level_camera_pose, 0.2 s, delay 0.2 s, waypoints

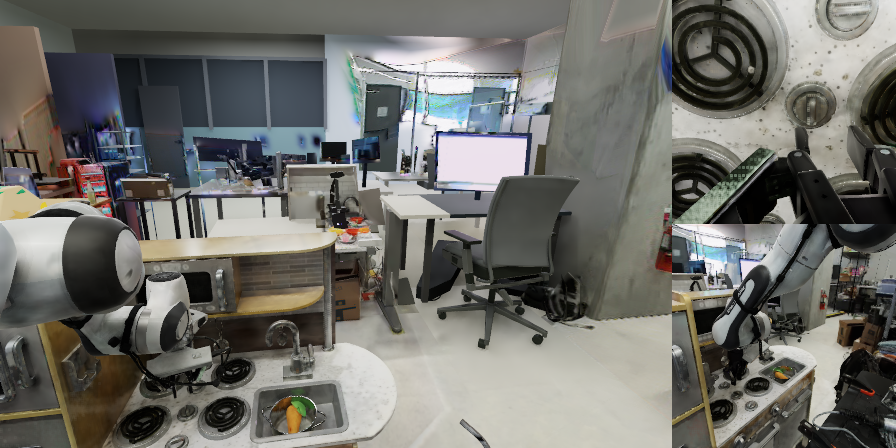R -400 659 722, -5 99 9, -90 0 -44, 30. Camera 744, 0 28 96, 100 0 0
R400665430495599509410500456030

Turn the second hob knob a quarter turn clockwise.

R400669431495599509410500456030
